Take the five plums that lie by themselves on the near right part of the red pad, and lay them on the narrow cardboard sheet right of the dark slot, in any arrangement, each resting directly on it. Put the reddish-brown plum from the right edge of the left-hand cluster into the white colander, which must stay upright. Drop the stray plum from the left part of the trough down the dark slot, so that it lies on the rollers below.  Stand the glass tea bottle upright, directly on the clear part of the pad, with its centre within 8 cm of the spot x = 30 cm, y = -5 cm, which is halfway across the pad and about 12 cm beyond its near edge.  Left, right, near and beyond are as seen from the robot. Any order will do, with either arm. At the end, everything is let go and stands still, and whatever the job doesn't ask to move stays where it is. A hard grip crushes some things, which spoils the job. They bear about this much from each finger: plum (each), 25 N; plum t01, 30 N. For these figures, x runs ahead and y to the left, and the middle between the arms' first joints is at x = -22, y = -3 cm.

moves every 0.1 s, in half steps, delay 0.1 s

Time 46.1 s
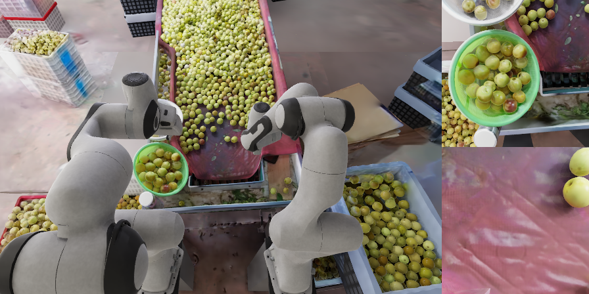C557 R548785441500600505495495600053e571647369 L448697385500600503600501498078e448615267

R451522548496500499500
R451524546
R455524547496500501500
R473518528
R480518523
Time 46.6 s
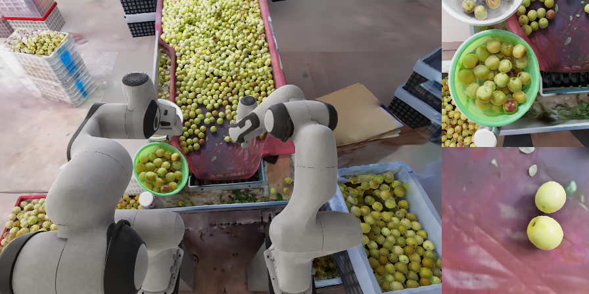C557 R536790451500600502495498600053e566657374 L448697385500600503600501498078e448615267

R478516522
R476516520
R481518517498500500500
R489516514
R489516514
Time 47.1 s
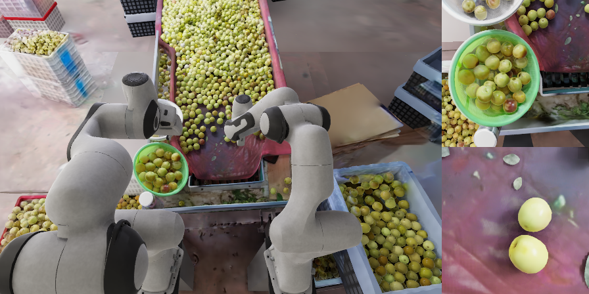C557 R532793456501600501495499600053e564662376 L448697385500600503600501498078e448615267

R488516510
R491514506498502502500
R492514509
R495510505
R495512503
